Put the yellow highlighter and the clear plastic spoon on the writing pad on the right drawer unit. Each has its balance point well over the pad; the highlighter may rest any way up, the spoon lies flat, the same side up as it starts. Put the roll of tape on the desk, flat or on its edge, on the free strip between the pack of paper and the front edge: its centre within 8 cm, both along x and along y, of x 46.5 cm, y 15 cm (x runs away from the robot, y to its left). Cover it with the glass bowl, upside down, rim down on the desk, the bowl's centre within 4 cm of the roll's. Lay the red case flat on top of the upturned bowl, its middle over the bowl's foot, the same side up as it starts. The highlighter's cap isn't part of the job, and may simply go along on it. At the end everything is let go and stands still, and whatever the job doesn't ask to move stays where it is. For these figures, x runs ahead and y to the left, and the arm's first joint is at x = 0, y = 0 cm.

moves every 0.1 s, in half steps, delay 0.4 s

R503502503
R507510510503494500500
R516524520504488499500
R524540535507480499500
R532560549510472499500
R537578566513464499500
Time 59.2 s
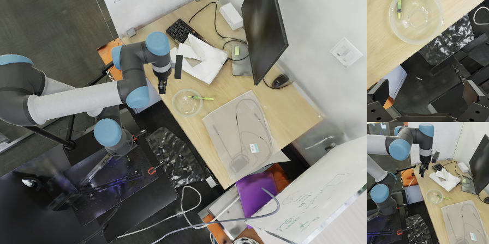C572 R477738366500600501491501400085

R541596582516456499500
R540614596518448499500
R536630606521442497500
R527644617524436497500
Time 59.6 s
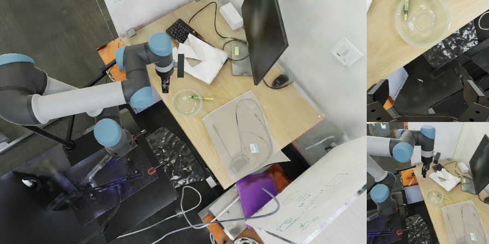C572 R480742370501600504500504400085

R515656625527430494500
R501664630529424493500
R482672634530420491500
R463674633532416490500
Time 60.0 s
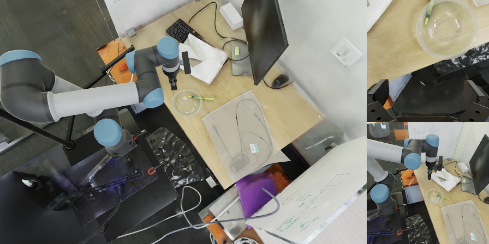C572 R486755382500599512522512403085

R440676629532414487500
R418674623533412486500
R397668615535412484500
R377660606536412483500
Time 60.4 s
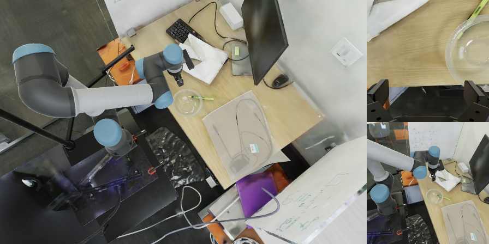C572 R486775398498597524551522417085

R359648593537412482500
R346636581539412480500
R332620566540414479500
R324606552540416479500
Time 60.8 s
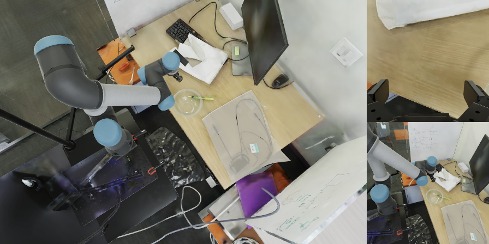C572 R477795413493593536578527444085

R320588539540420479500
R321572525539424480500
R324558513539428480500
R329544504537432482500
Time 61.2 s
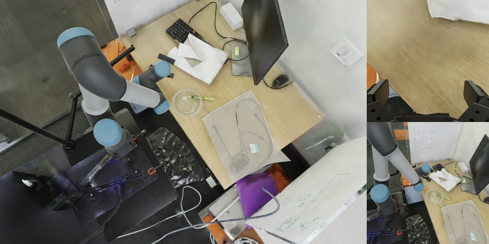C572 R460811423486587547595526480085

R337530496536438483500
R350520489533444483500
R365510487530450486500
R382504484526458487500
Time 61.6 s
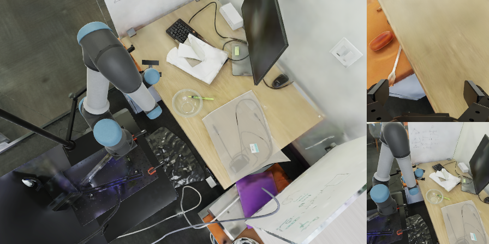C572 R439820426477580555597518515085

R400500484523464490500
R420498484517472492500
R442498488513480493500
R461498490507486496500
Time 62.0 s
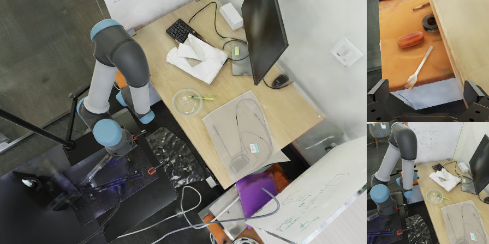C572 R422822425470574560592507538085

R475500493504492499500
R485500495
R490502495
R494502497
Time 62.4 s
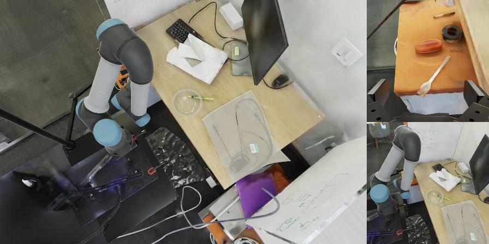C572 R414821424466571561588500548085

R494502497
R496500498
R497500497
hold
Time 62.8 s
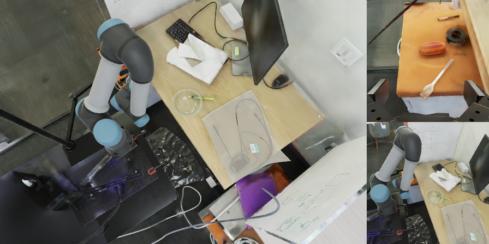C572 R412821424465571561587500550085

hold
hold
hold
hold
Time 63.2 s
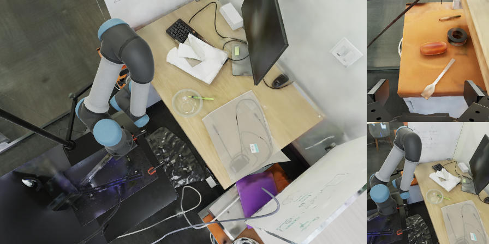C572 R412822424464571561587500550085

hold
R500502503500498497500
R498506507503490492500
R495514513508478482500
R492522521514464471500
R486532526520450460500
R482540533526438451500
R476548539530428444500
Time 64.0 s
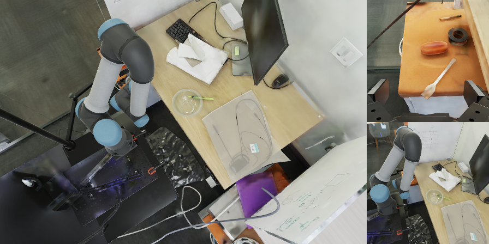C572 R412822424464571561585498552085

R472552543533420439500
R466556545535416438500
R463558545536414436500
R462558544536416439500
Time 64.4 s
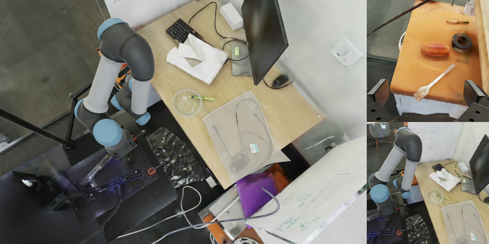C572 R410826427463572559571480568085

R463554540535422443500
R465548536530430450500
R469540529527442459500
R477530522520456468500
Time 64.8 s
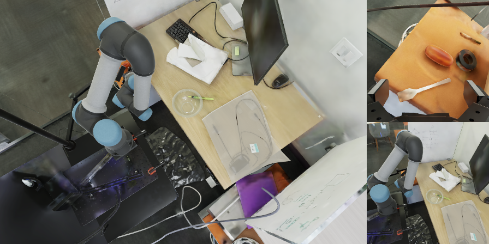C572 R406832432462573557536455582085

R483520514513472479500
R490514510508484488500
R494508505504492493500
R497504503
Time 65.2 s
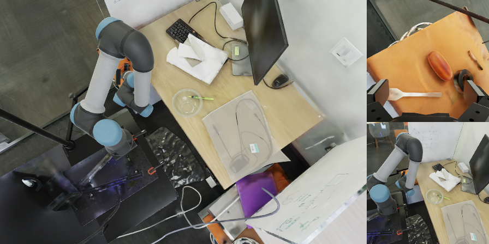C572 R402838436461574555503441581085

hold
R503506506503496494500
R506516519508490485500
R516530537514478468500
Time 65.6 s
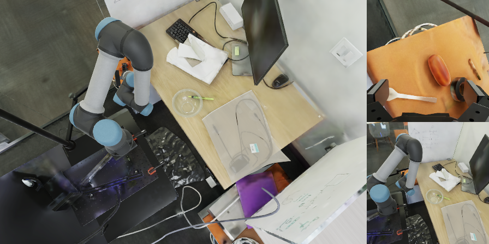C572 R401839437461574555495439579085

R523546560523466448500
R529558585532452429500
R531568607540442411500
R529570626546436397500
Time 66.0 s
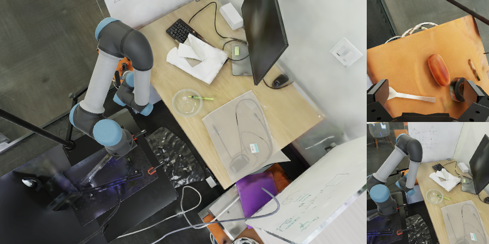C572 R401840438462574555490437577085

R523568637549432386500
R513560643551432382500
R502550640550434380500
R491540631548440384500
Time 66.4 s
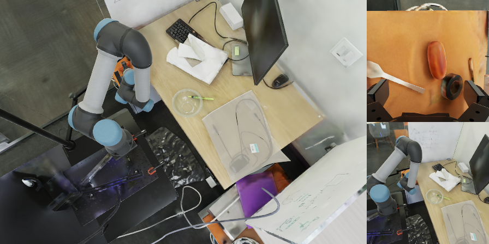C572 R405847448474576559456436563085

R482530615544448391500
R477520595539458404500
R476514574533468421500
R478508553525478441500
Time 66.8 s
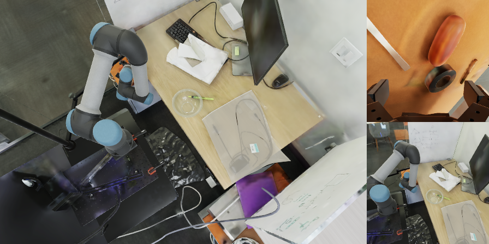C572 R406855465492571570415458532085

R483504532515486464500
R489502518508492479500
R494500508503496489500
R498500504
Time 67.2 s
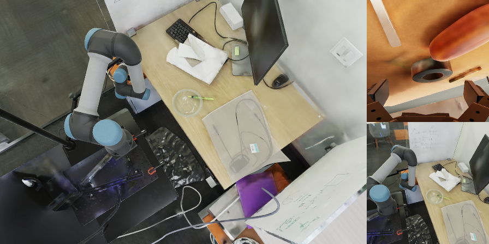C572 R404857477505559580401491512085

hold
hold
hold
hold
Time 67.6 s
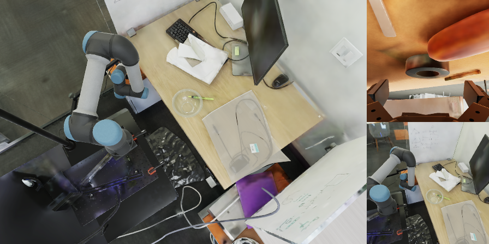C572 R403857479507556582400500509085

R501514518
R504538551
R503550568
R503544560
R501532543
R501518524
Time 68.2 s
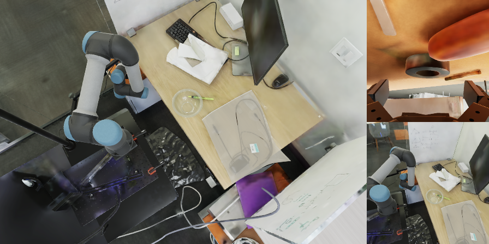C572 R403858480507556583400500509085

R500510511
R500506506
hold
hold
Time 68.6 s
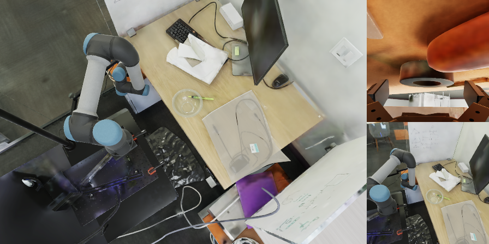C572 R403863487507556583400501508085

hold
hold
hold
hold
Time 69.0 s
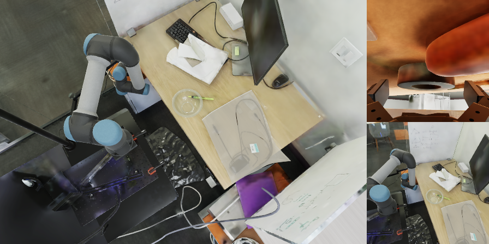C572 R403864488507556583400500509085

R500498497500500500460
R501498499501500501460
R500496500501500501460
hold
R501498501500500500460
R501498501500500500460
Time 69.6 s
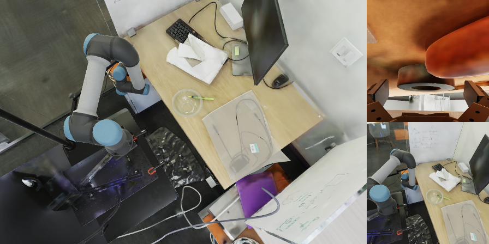C572 R403864487507556582400500509085

R501498501500500500460
R501498501500500500460
R501498501500500500460
hold
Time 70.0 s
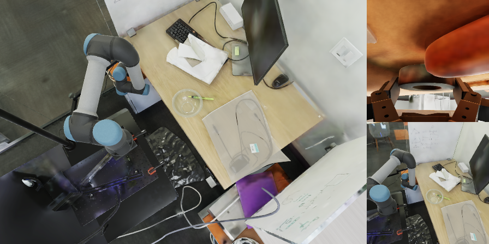C572 R403864487507556583400500509061

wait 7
R509482492510508502490
R518462484520514506490
R526458478525520509490
R533460474528522512490
R536468474528522515490
R535476476525520515490
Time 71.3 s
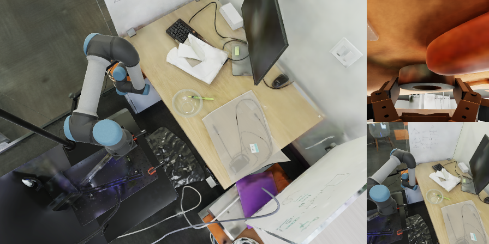C572 R404862487508555583400499510061

R534482472521518516490
R528486466515518516490
R527486461514516517490
R523488457511516517490
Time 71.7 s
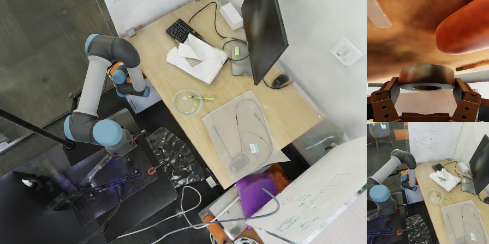C572 R407857485513545588402492518061

R523488457509516519490
R514490454502514517490
R507492452494510517490
R500492450488508517490
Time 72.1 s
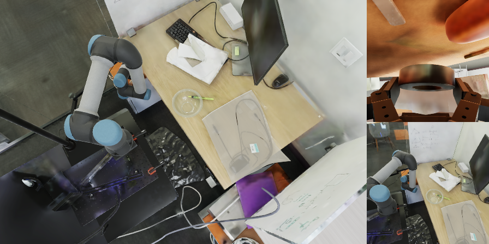C572 R411854482516540590404484524061

R498490450485506516490
R495488450484504515490
R495490456485504514490
R495490456483504511490
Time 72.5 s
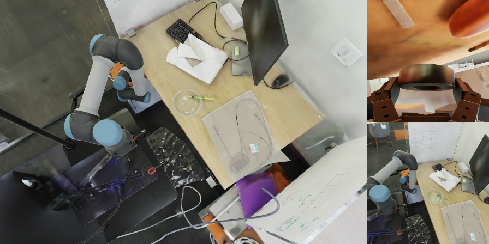C572 R412853476518541590407478529061

R495488456481502509490
R493486454480502508490
R495486453478502509490
R495484453478502509490
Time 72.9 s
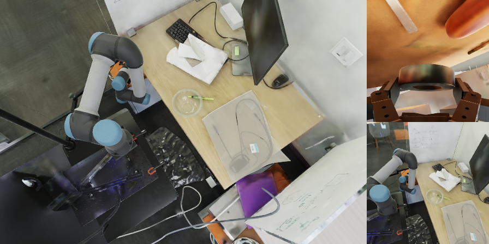C572 R412852471517548586409474532061

R495486456480502508490
R497484456481504506490
R500482456481504504490
R502480455481504504490
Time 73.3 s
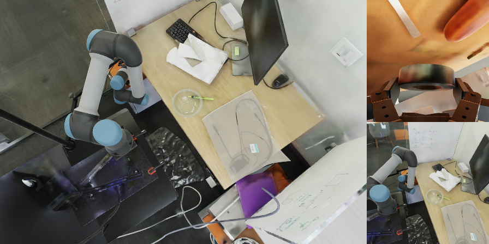C572 R411850465515555582410474535061

R506480454481504504490
R506480454481504504490
R507480452483506502490
R507480452482506501490
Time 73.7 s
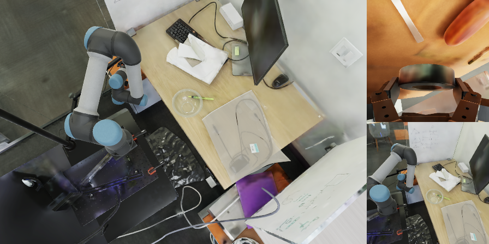C572 R411848460515562577411475538061

R507482461484504501490
R521462434477510499490
R533442406470514495490
R550418383466522490490
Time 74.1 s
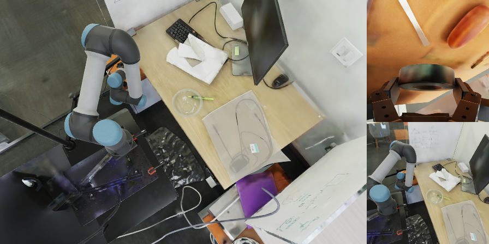C572 R411845455515568572412476541061

R561402366465526486490
R551420393474522486490
R556412393479524484490
R562404393484528480490
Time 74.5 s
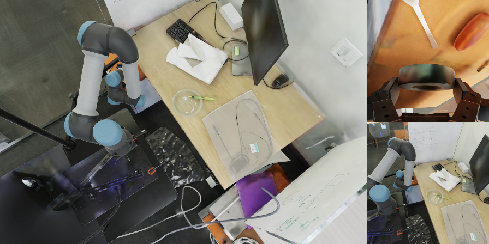C572 R414840447519574564414482547061

R570388391488532476490
R576374385493538471490
R560400412495530477490
R542430439498522483490
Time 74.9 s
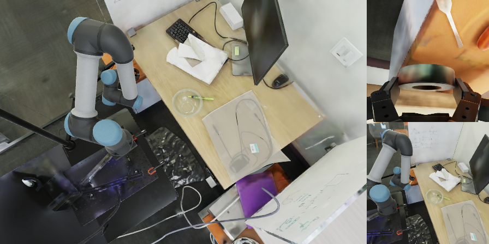C572 R421829433530579553418493557061

R524460464499512490490
R512480481499506496490
R507490490
R503496494
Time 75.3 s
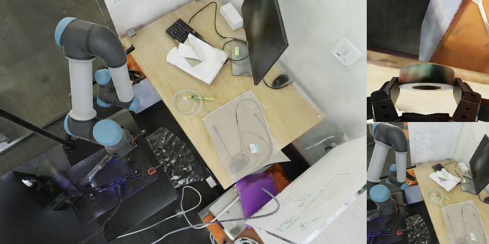C572 R429816421544577546426503567061

hold
hold
hold
R521504505503510497490
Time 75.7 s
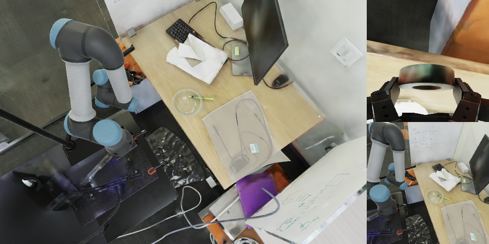C572 R430813419547576545428504569061

R579512514507532490490
R654520518513562482490
R725526512521590472490
R766530496527608464490
R715524491521588470490
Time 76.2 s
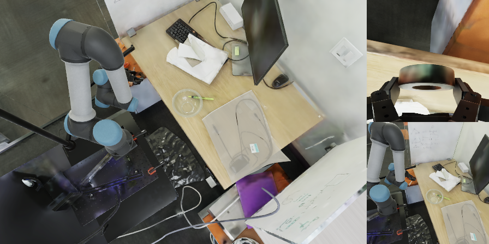C572 R432814419549576544429505571061

R700522475522584468490
R652516473518566475490
R606512478513546482490
R566508485509530489490
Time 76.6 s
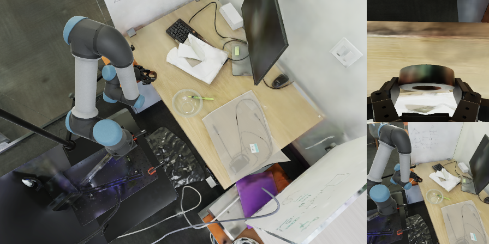C572 R458816420570566527460504592061

R536506491504516493490
R517506498503508497490
R507504499
R503504500
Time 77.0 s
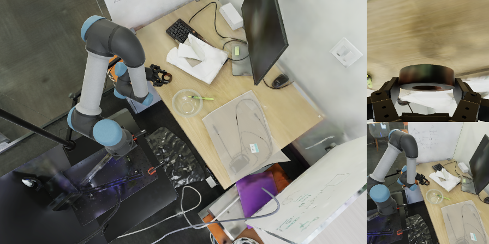C572 R475818417581557512485500599061

R501504501
hold
hold
R499506501
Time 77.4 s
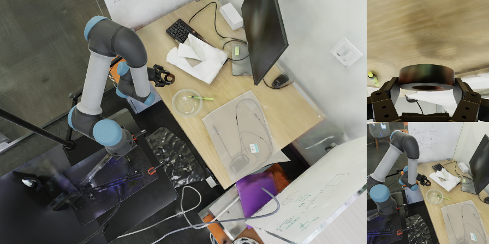C572 R477818417582556510488499599061

R499510501
R499512501
R499514501
R499514501
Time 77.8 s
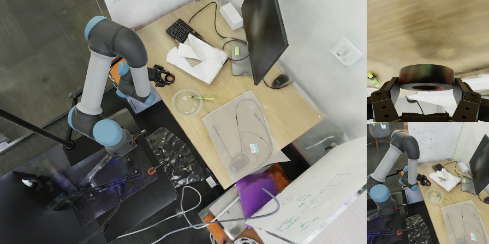C572 R477819417582556510489499599061

R499512501
R499510501
R499508501499498499490
R499508501
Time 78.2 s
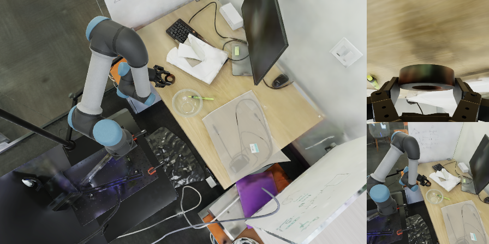C572 R477820417582556510489500599061

R499508501
R499508501
R499506501
R499506501
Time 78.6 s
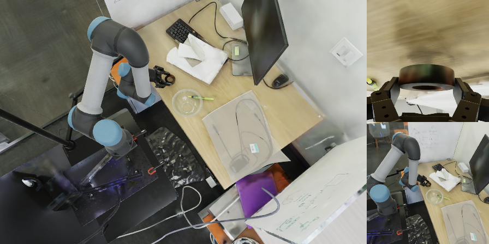C572 R477822417582556510488500599061

R499506501
R499506501
R497506500
R497506500
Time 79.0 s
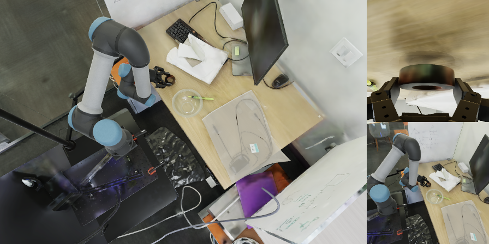C572 R477823417582556510488500599061

R497506500
R499506501
R499504501
hold
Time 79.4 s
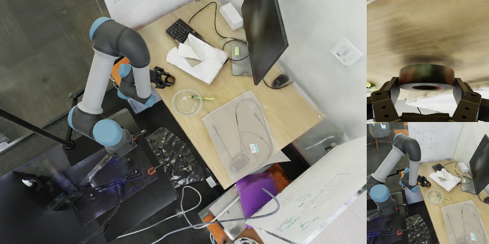C572 R477824417582556510488500599061

hold
hold
hold
hold
